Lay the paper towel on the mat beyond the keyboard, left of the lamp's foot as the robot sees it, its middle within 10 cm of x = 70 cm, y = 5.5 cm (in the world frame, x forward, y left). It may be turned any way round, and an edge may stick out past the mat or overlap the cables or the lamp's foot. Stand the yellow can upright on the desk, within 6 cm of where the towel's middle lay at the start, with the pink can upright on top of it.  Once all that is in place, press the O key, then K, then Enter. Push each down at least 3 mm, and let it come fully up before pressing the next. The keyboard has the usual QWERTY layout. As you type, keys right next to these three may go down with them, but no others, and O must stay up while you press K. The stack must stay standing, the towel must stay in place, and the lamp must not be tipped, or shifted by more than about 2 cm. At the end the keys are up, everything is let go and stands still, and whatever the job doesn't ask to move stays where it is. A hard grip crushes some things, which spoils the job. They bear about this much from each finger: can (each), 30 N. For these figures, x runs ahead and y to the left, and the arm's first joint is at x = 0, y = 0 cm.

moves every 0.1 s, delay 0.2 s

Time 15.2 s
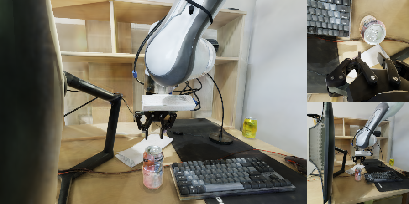C509 R500551361493597522401496486050e570424273

R491531531494539498500
R491531530494539499500
R490530530494539499500
R490528530494538500500
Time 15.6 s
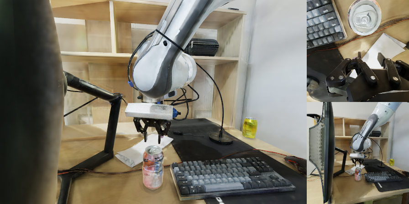C509 R500560370502598520403497525050e562433280

R490527530494536500500
R490519521495525500500
R491512512496514500500
R492505503496507500500
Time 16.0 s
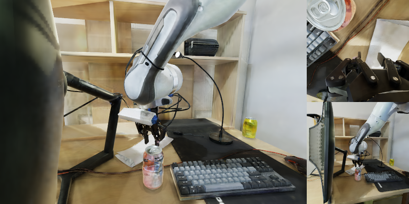C509 R499568379508599515419498558050e555444286

R494501497496504500500
R496498495496503500500
R497498494496502500500
R498499495497502500500
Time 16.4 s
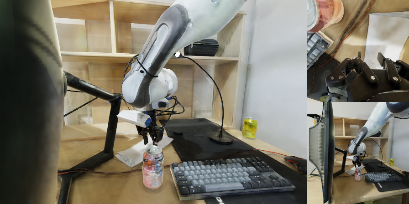C509 R497570382509599514424498564050e553449288

R499501497
R500502498
R501502499
hold
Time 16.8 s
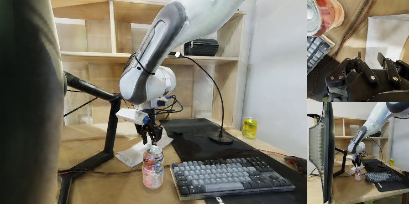C509 R497570381509599511425500566050e553449288

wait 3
R505504507
R511510515
R517517523
R521523529
